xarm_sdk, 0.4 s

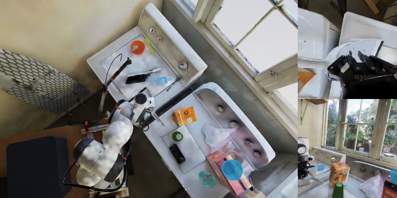R 316 325 34, -1 0 -100, -63 77 1, 29. Camera 320 123 1345, 4 19 -98, 98 -20 1
arm.set_servo_cartesian([315.8, 325.2, 33.9, 179.7, -0.2, -140.6])
arm.set_gripper_position(291)

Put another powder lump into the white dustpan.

arm.set_servo_cartesian([316.8, 322.7, 62.5, 179.9, -0.1, -140.6])
arm.set_gripper_position(288)
